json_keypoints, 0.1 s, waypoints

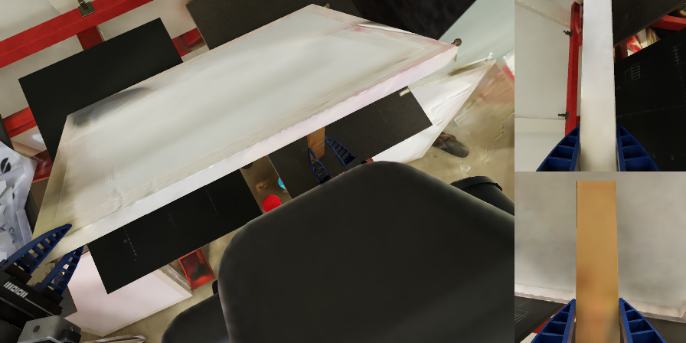R 222 -187 123, 92 20 33, 17 -98 11, 36. L 246 249 308, 56 -67 -49, -66 1 -75, 26. Camera 132 8 767, 16 -8 -98, -47 -89 0
{"right": {"points": [111.8, -210.9, 83.3, 217.7, -159.6, 119.6, 227.3, -214.1, 126.0]}, "left": {"points": [178.8, 329.7, 367.5, 230.3, 249.7, 290.7, 260.8, 249.3, 325.7]}}

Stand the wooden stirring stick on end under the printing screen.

{"right": {"points": [107.0, -204.4, 74.0, 213.0, -164.4, 119.3, 218.8, -208.7, 122.9]}, "left": {"points": [174.6, 328.5, 359.9, 230.3, 247.9, 288.2, 253.8, 247.8, 315.7]}}
